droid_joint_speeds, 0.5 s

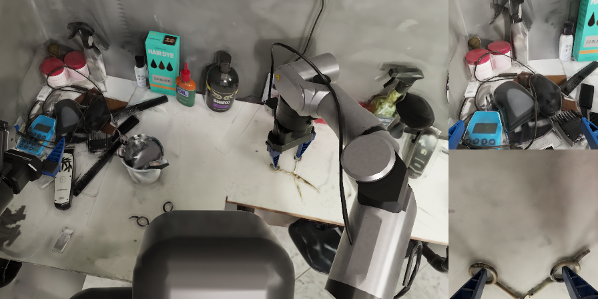R joints -105 -50 107 -53 61 -85 85, 456 -266 14, -15 -7 -99, 43 -90 0, 67. L joints 3 31 31 -135 -120 -59 -77, 440 318 126, 93 -25 -27, -26 -96 -2, 101. Camera -6 -2 863, 50 -10 -86, -3 -99 10

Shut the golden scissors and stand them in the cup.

[0.00, -0.01, 0.00, -0.02, 0.00, 0.01, 0.01, 0.89, 0.00, 0.00, 0.00, 0.00, 0.00, 0.00, 0.00, 0.00]
